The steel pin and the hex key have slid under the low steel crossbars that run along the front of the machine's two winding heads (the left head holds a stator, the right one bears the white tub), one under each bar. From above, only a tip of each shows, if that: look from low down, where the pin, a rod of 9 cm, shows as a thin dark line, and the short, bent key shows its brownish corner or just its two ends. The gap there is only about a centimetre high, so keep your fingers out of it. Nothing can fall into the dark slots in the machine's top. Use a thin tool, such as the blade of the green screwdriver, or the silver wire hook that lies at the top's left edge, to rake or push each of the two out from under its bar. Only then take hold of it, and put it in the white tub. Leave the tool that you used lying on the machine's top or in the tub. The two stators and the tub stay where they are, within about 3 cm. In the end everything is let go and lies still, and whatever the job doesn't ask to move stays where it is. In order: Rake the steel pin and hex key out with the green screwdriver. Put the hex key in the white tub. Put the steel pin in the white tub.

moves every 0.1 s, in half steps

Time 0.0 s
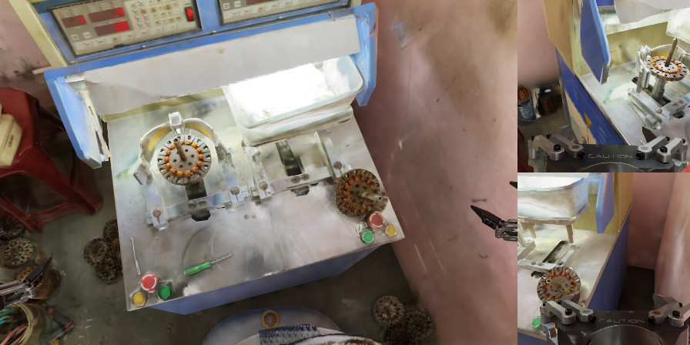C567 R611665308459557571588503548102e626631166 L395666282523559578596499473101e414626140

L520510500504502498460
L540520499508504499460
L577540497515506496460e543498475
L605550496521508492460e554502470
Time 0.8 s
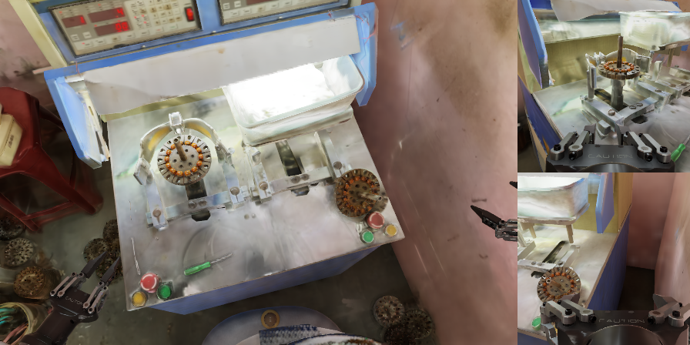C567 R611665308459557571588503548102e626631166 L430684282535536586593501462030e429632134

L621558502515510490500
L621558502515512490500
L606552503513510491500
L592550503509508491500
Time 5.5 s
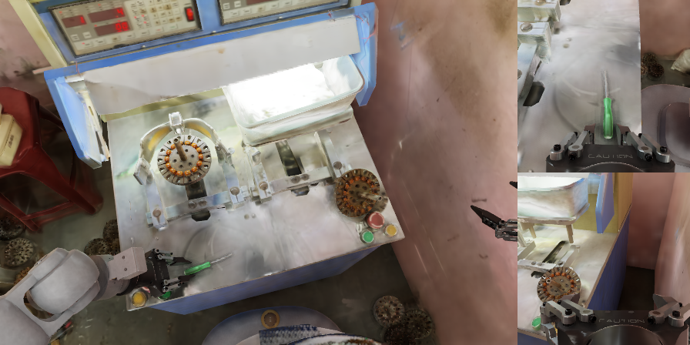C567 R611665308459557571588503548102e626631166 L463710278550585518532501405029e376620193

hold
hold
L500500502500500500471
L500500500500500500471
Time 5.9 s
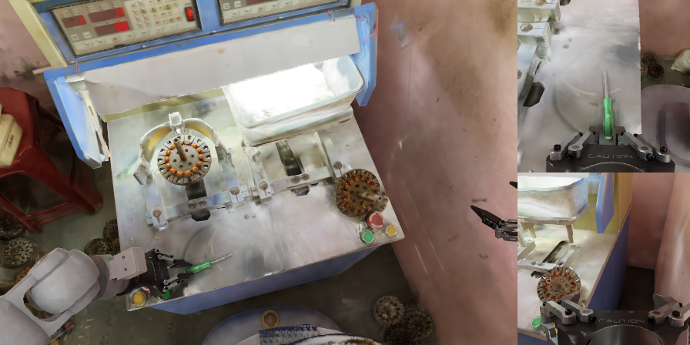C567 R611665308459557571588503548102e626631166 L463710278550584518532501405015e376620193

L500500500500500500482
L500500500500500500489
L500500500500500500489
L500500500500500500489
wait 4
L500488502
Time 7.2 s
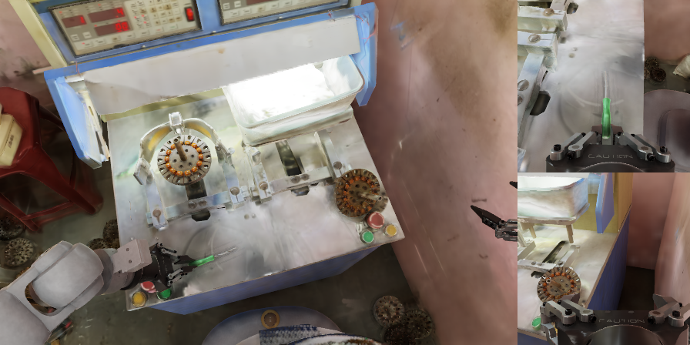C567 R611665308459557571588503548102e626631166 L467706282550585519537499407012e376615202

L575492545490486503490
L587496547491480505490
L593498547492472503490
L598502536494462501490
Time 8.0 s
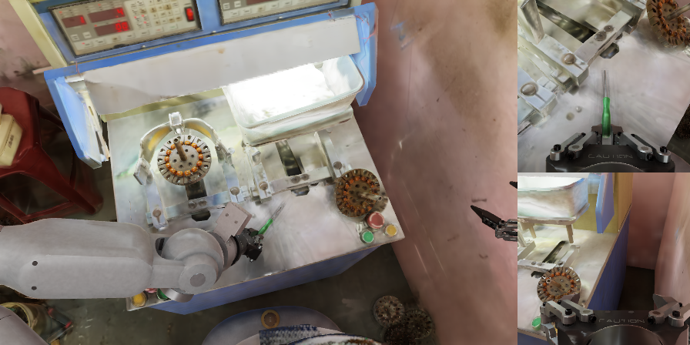C567 R611665308459557571588503548102e626631166 L501707297535587534579493439012e394601268

L546504520502484500490
L525508523500490500490
L517510524
L506506517
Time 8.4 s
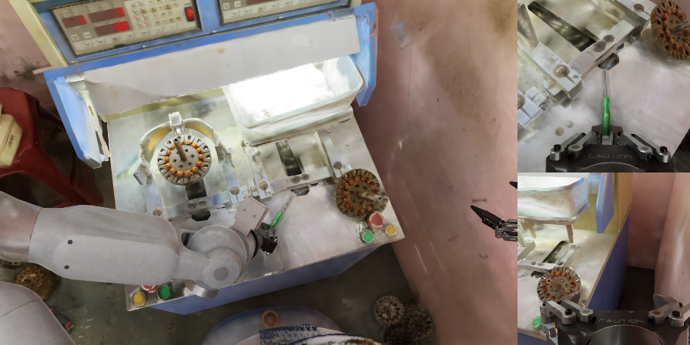C567 R611665308459557571588503548102e626631166 L508708302532587537583493445012e403604277

L503502506
hold
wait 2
L508502515
L515504526
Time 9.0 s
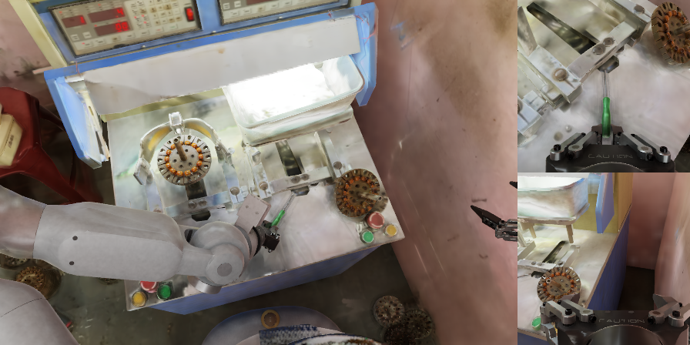C567 R611665308459557571588503548102e626631166 L510709304532587537583493445012e404604278

L520504537
L523504541500502502490
L525502545
L525500547
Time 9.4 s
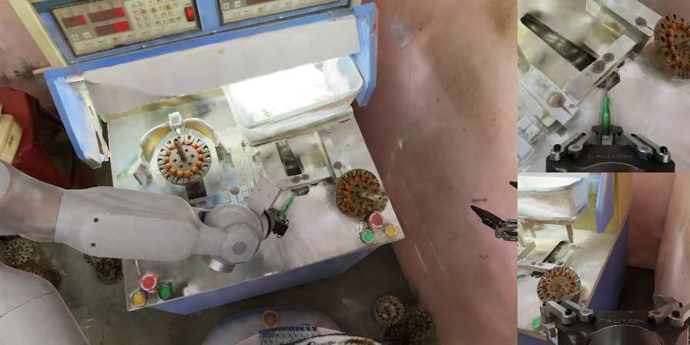C567 R611665308459557571588503548102e626631166 L515709311532587537583493444012e409604282

L520500537
L515500530
L506500515
L501500506
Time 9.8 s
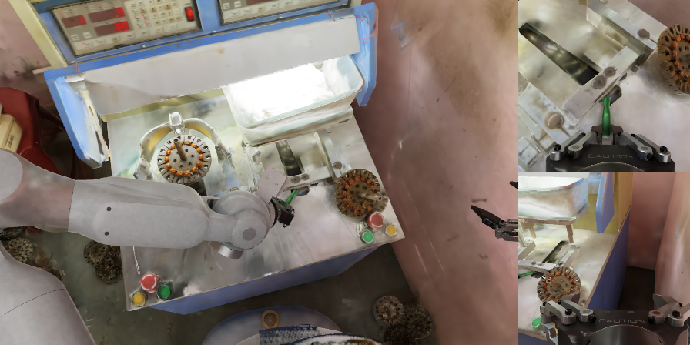C567 R611665308459557571588503548102e626631166 L517709316532587537583493444012e412604285

L496500500500508500490
L492500499500516500490
L484500500500520502490
L482502496500524502490
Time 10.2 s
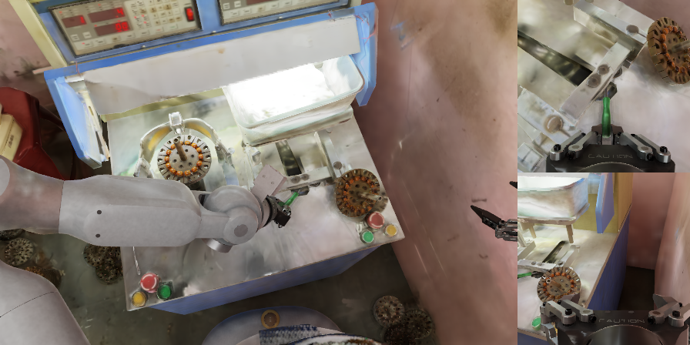C567 R611665308459557571588503548102e626631166 L517709315537587532574493433012e409602282

L485502494500518500490
L487502492500512500490
L493502495500508502490
L496502500
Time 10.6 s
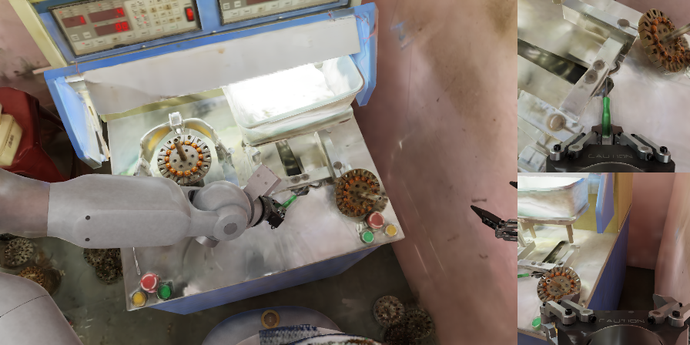C567 R611665308459557571588503548102e626631166 L515709314539587529568493427012e406601280

L505502507500498500490
L513502512
L522500517500494500490e530492522
L526500521502492500490e535492524
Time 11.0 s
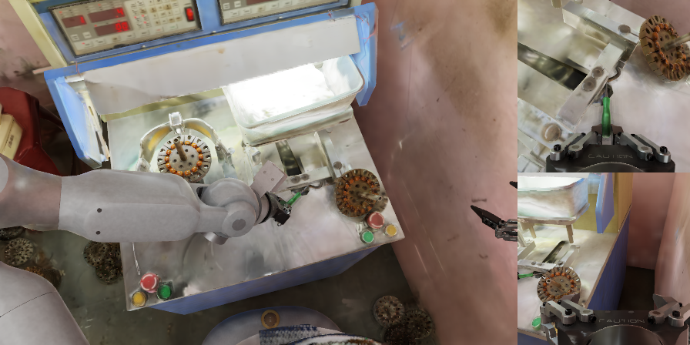C567 R611665308459557571588503548102e626631166 L519709316539587530571492430012e410601283

L518500520
L512502514
L507500509
hold
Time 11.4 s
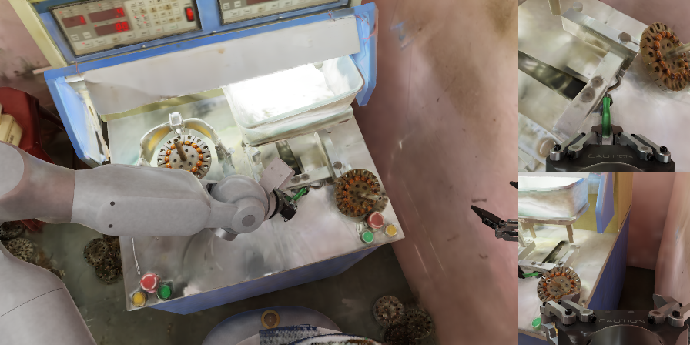C567 R611665308459557571588503548102e626631166 L521709318539587531571493430012e413600285

L497500496498508502490
L493500489498518502490
L489498495500524502490
L485500494500526504490e501462492
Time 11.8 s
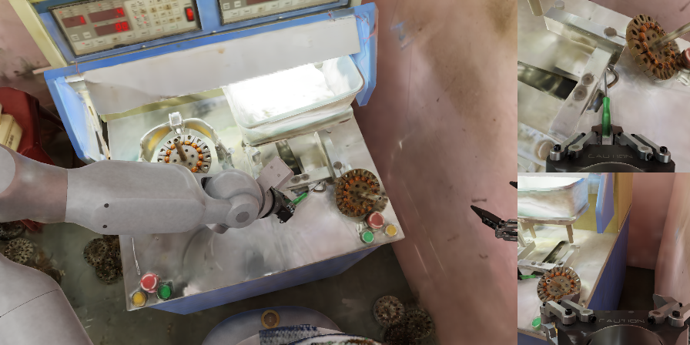C567 R611665308459557571588503548102e626631166 L521709316542588523560493420012e412598284

L484498498500526504490e509454495
L484500500500528504490
L486502500500528502490
L486502502500528502490e520460500
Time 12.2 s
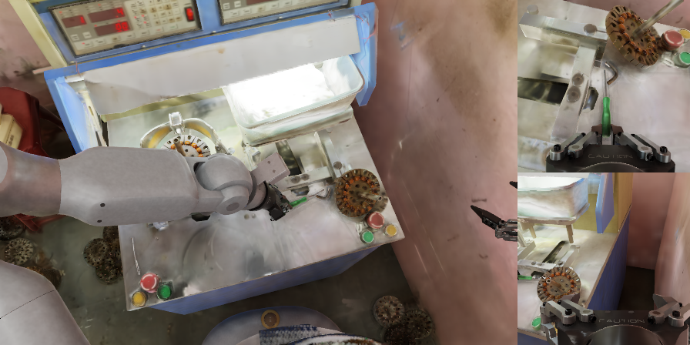C567 R611665308459557571588503548102e626631166 L519708314545588513541493409012e414591283

L484502498500526502490e526454501
L484502496502528504490
L485504492500522502490
L490500497500516500490
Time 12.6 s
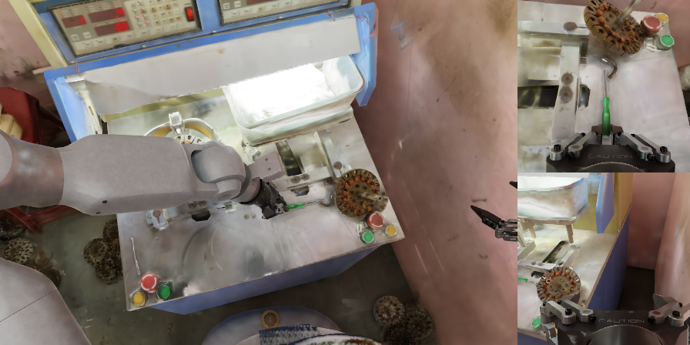C567 R611665308459557571588503548102e626631166 L517708313546589505524493403012e417585283

L492502499500508500490e512482501
L496502503e512484501
L496502500
hold
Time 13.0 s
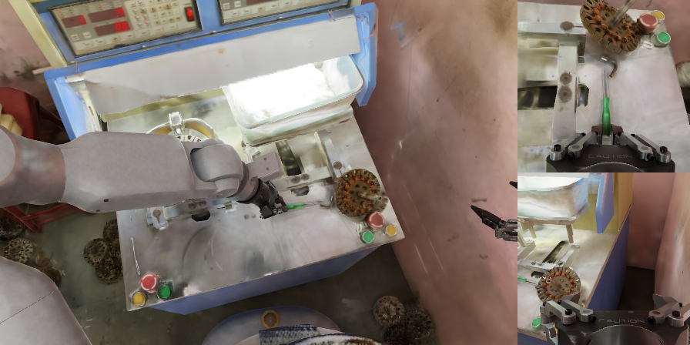C567 R611665308459557571588503548102e626630167 L517709313546589504522493403012e418583283

hold
R488500503498490498460 L488488499
R477498505496480498460 L478476497
R459498509493464493460e556440557 L467478492500496500490
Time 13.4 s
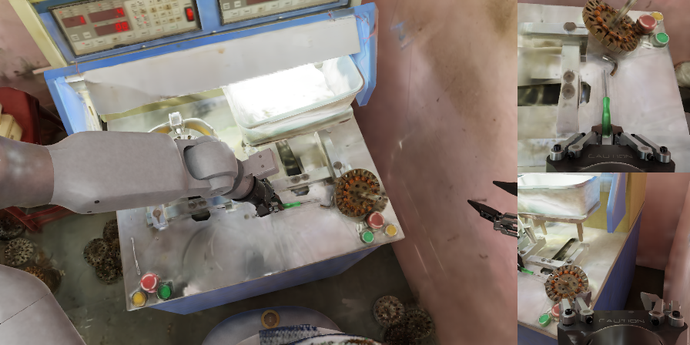C567 R606665308452559565581502558066e631628172 L514705313546589504522493403012e415581279

R446498512491452491460e569428581 L460488481500494500490e476474469
R438500513491446489471 L432492464500486500490e450476448
R442500515491446489484 L409492449500480500490
R438498517493446487500 L391496435498474500490
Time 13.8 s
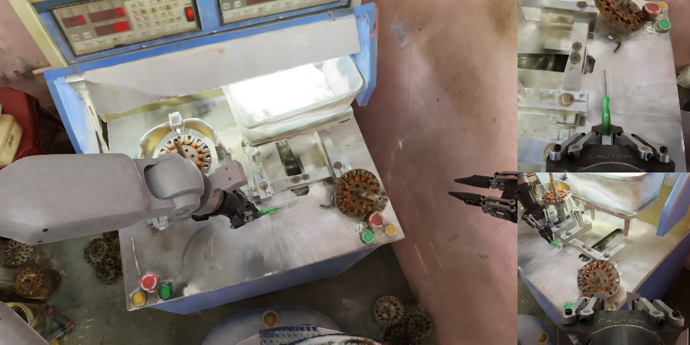C567 R593665310436567538552501585031e644617193 L498703306545589511534494406012e403578266

R438496517495446487500 L385496430498472498490
R436496517495444487500 L383498434498472498490
R435498519498444486500 L385500438498472498490
R428502516498448480500 L387502448498472500490
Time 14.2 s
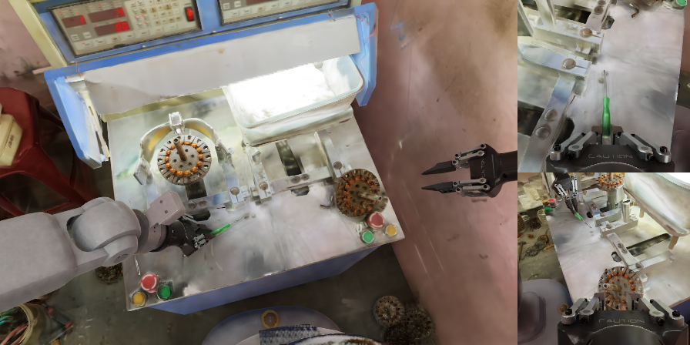C567 R579664313435575509514501599031e650614221 L472703295542589520553494415012e385580236

R422506511499450476500 L389506451496470500490
R409512503500452470500 L390506457498470498490
R405518503501458462500 L394508457498470496490e518446397
R396522494503458458500 L402514460500466498490e542402449
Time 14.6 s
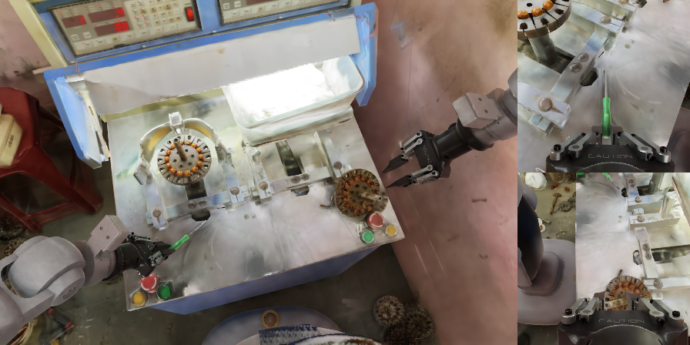C567 R561668314456589490482502598031e646611250 L449704288538588529570493429012e381581209

R394526491507460457500 L402520460500462502490
R409528489509464461500 L439516469500470498490
R423530489508468465500 L458514481500478500490
R446546494512474467500 L482514496500488500490
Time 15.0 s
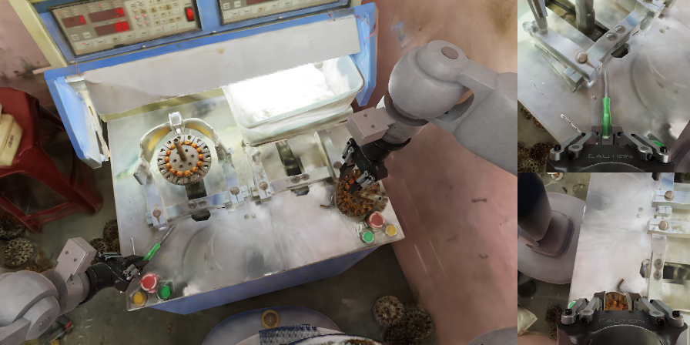C567 R543675313486598489460504591031e632602277 L437707283532588536582493444012e386571205

R460562495514476467500e422444577 L498516504
R476554495509484475500e437444553 L502510504
R492536497508490483500 L500502504
R498518500505496493500
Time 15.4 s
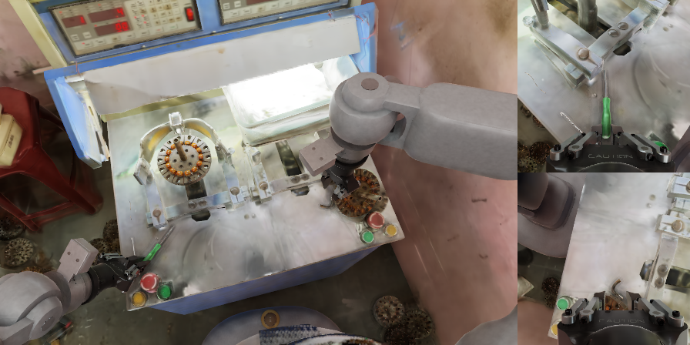C567 R539684313502600496451505587031e621595288 L437709283532588536583493445012e385573205

R498506496e492488503
Re496490500
hold
hold
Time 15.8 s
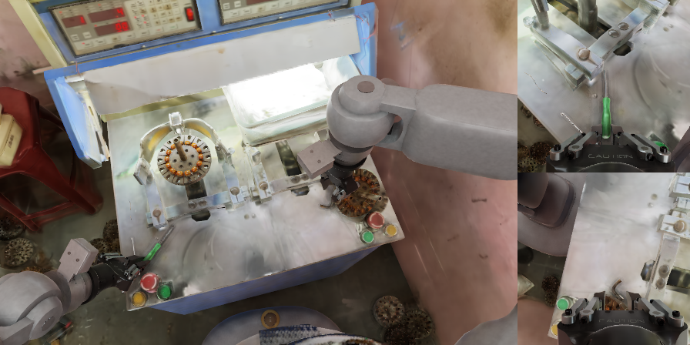C567 R539685313502600496451505587031e620594288 L437709283532588537583493445012e385573205

hold
R502516502500498496500 L507502513
R505532505503496492500 L513504524
R507544505505496491500 L520502533
R508548503505498491500e470472515 L522502535
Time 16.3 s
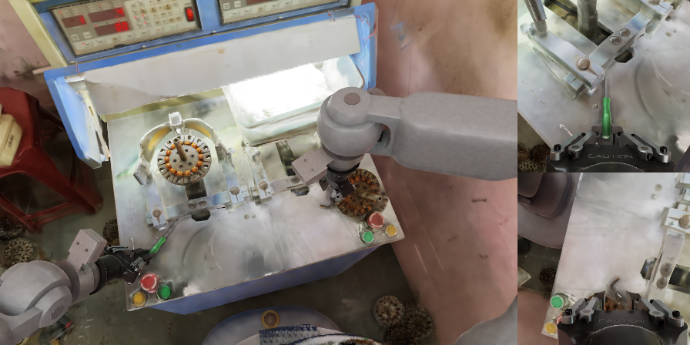C567 R539690314507600499449505586031e618594290 L439709287531588536583493445012e382579206

R508550501503496490500e458450517 L524500537
R513544506505496489500 L524498539
R513544508507496489500 L520498533
R511546505505498489500e437452519 L515498526e492526517
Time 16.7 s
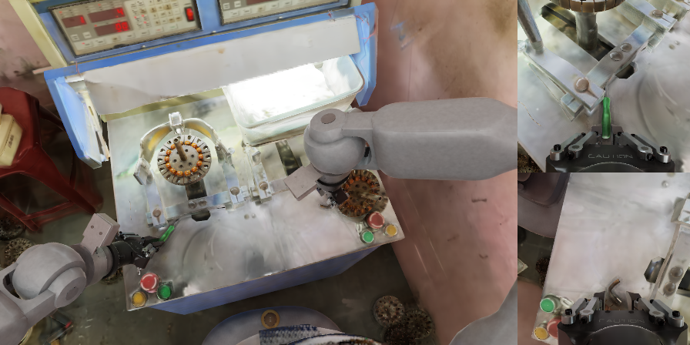C567 R540702315514599503447505585031e607585295 L444710295532588536583493445012e377592206

R514540504505498489500 L507498513e501492524
R513534510505498491500 L499498506
R509518505 L496498500498510500490
R504506502 L494498497498518500490e511462525
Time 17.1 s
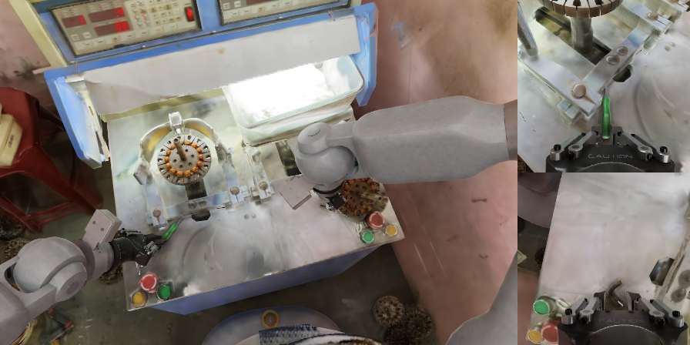C567 R542707315519598506446506584031e599580297 L445709295534588535581492442012e377591209

Re474468495 L486498498500522502490e514452534
Re468460494 L486500496498526504490
R505496509 L486500498498526504490
R503498504 L488498503500524502490
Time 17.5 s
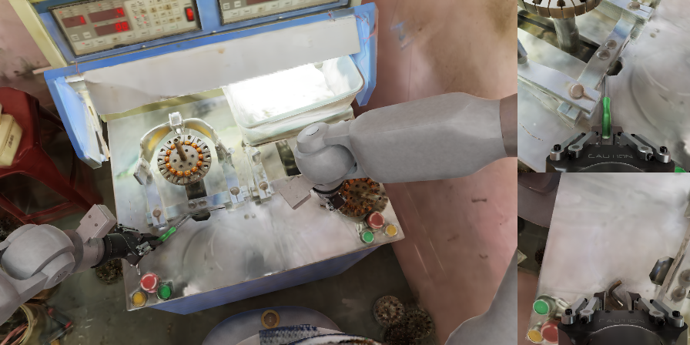C567 R542707315519598506446506584031e595576297 L443709294538588527569493428012e379585214

Re473466493 L488496503500524502490
Re461456491 L488496503498526504490e510478531
R505496507 L489496505498520504490e510480531
L492498503500516504490
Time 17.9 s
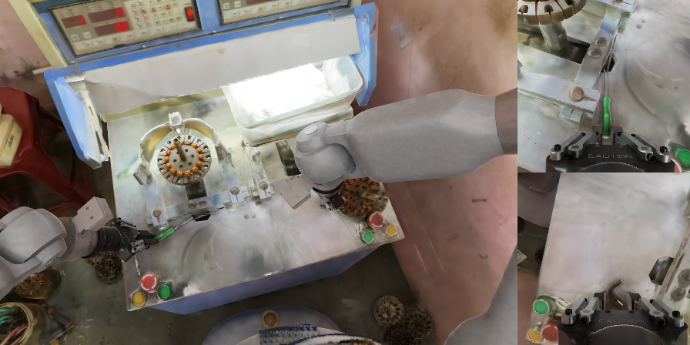C567 R542707316519598506446506584031e591571296 L441709295540589519554493416012e381581220

Re473472493 L498498500500508502490
Re471472492
R502498504 L511498505498498500490
L525496511498494502490
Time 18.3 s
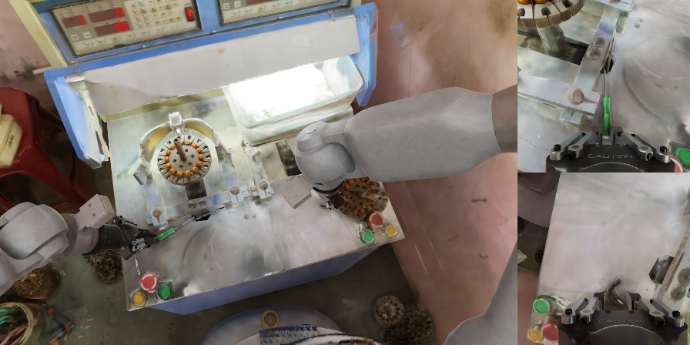C567 R542707316519598506446506584031e588569295 L442708296540590518554493416012e381581222

Re465468492 L535494514498494504490
Re457462489 L545494513498494504490
R503498504 L537496512498494504490
L500500500500500500490
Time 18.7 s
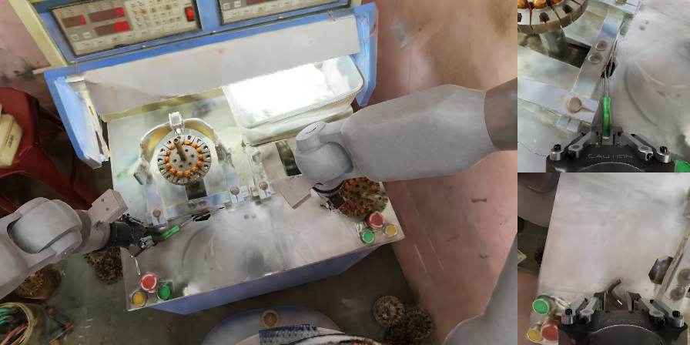C567 R542707316519598506446506584031e584565295 L444709296536592517557492419012e381581225

R500500500 L500500500500500500490
L506500501
hold
hold
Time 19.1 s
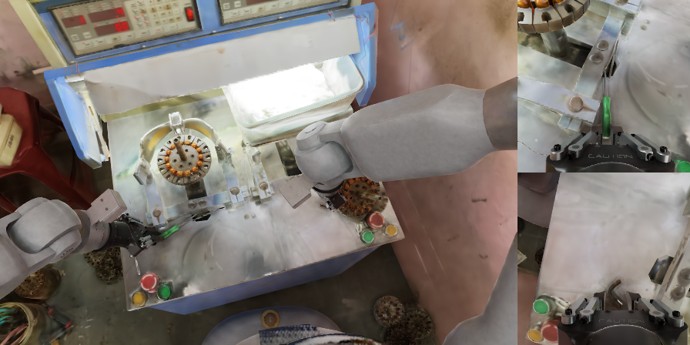C567 R542707316519598506446506584031e584565294 L444709296536592517558492419012e381581225

Re506506503
Re508506503
hold
hold
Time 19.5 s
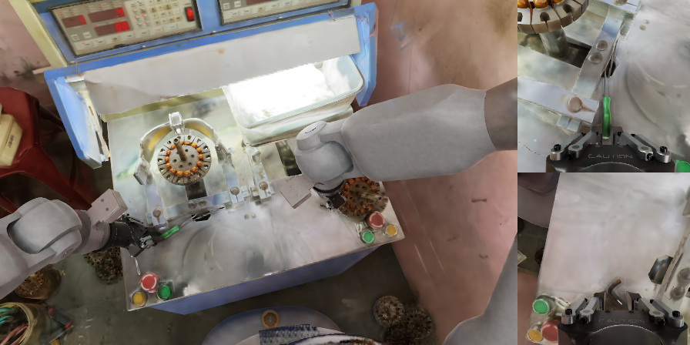C567 R542707316519598506446506584031e584565295 L445709296536592517558492419012e381581225

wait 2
L499502490
L500504480502502502490
L511504473
L521502472e507482505
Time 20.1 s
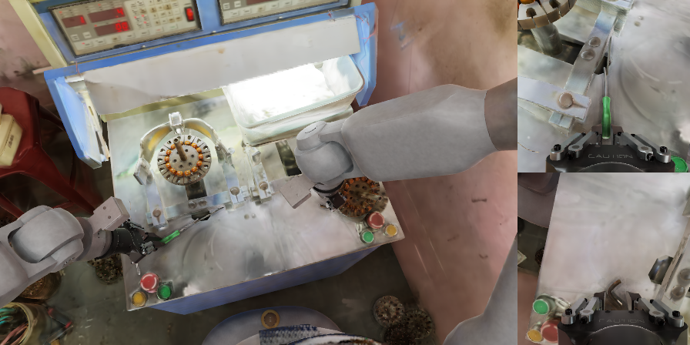C567 R542707316519598506446506584031e584565295 L446709293535592518557494418012e382580224

L528500483498504500490e513476526
L531500492498510502490
L537500496498514502490
L539498497498516502490
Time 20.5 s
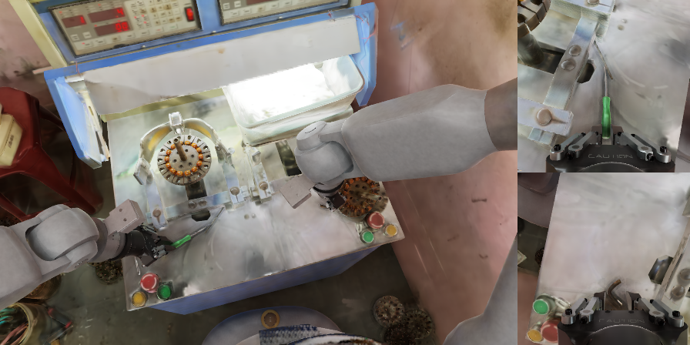C567 R542707316519598506446506584031e584565295 L452709291535593514551493414012e384577230

L538498501500518500490
L540498501500518500490
L539498507500520502490e529480558
L541498515500520502490e533480562
